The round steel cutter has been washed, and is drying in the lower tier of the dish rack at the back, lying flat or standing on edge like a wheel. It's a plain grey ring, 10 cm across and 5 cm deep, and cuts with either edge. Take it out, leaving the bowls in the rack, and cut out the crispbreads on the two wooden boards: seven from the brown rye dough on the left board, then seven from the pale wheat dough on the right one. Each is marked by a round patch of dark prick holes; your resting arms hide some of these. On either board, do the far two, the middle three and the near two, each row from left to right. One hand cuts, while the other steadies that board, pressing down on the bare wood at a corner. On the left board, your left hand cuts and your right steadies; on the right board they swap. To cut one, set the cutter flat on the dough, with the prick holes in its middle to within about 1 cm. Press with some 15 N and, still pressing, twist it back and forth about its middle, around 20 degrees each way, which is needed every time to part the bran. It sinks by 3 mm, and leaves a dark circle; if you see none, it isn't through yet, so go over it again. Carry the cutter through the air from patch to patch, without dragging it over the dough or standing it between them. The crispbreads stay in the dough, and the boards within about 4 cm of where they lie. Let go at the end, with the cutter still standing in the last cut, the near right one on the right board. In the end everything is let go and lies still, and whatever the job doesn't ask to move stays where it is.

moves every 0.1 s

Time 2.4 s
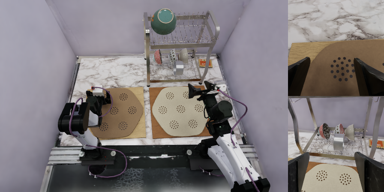C560 R569668367479486597598503521085 L430725387499522598600506500085

R492507495498496498492 L515497502500501498500
R485513489496493496492 L529494505500503496500
R479519485494490494494 L542491507500504494500
R480519487495490494500 L530487508501502494500
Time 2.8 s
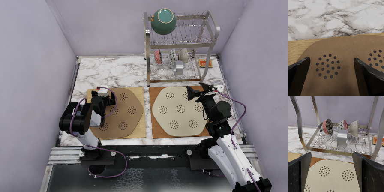C560 R565671365474490596596502526077 L440727386506526596600505493085

R480521486494490493492 L528480512503500493500
R479522486494490492492 L529477514503499492500
R474526483493488491494 L537477514503500491500
R480523487494490492500 L531480512503500492500
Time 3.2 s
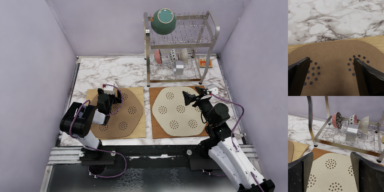C560 R559675360463495593593499537070 L451724388511526596599500488085

R483523487494491492492 L529481511503499492500
R483522487494491492492 L530481512502499492500
R477524483494488492493 L538478514502499491500
R481520486495491493500 L532480513503500492500
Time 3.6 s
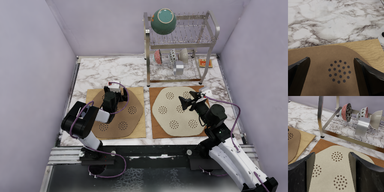C560 R553681356454503589589496546062 L462721390516524596599495485085

R483521486495491493491 L530482511502499492500
R482521485495491492492 L530486511500499492500
R479523483494490492494 L538486512500500491500
R484519487495492493500 L533488511500500492500
